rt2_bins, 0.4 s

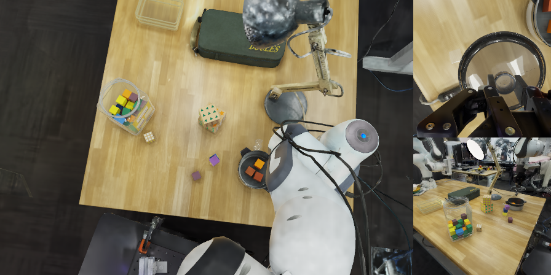R 532 -249 138, -1 -1 -100, 18 98 -1, 28. Camera 311 3 1109, 19 6 -98, 31 -95 0

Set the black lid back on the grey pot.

0 100 188 124 128 129 128 254
